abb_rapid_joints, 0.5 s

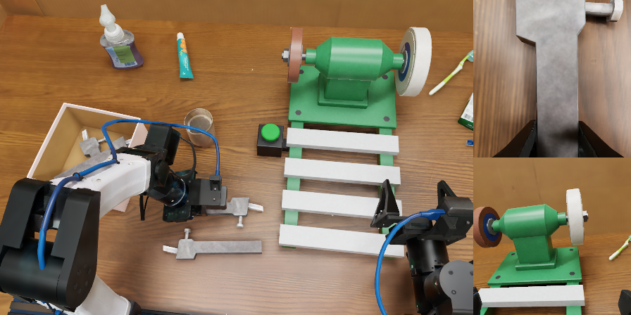R joints -1 0 0 -4 -3 9, 247 -246 194, 100 3 -2, 3 -99 -13, 93. L joints -9 98 46 -34 24 79, 256 136 16, -1 -42 -91, -100 -1 1, 25. Camera -4 2 846, 42 7 -91, 5 -100 -6
T_ROB_R: MoveAbsJ [-0.8,0.0,0.1,-3.8,-3.1,9.0], vmax, fine, tool0;
T_ROB_R: g_MoveTo 93.2;
T_ROB_L: MoveAbsJ [-9.0,98.0,45.8,-33.5,24.1,79.3], vmax, fine, tool0;
T_ROB_L: g_MoveTo 24.8;

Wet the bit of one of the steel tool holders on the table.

T_ROB_R: MoveAbsJ [-0.5,7.5,4.6,-5.6,-6.9,13.6], vmax, fine, tool0;
T_ROB_L: MoveAbsJ [-9.0,92.8,52.5,-43.1,24.3,79.0], vmax, fine, tool0;
T_ROB_L: g_MoveTo 0.0;
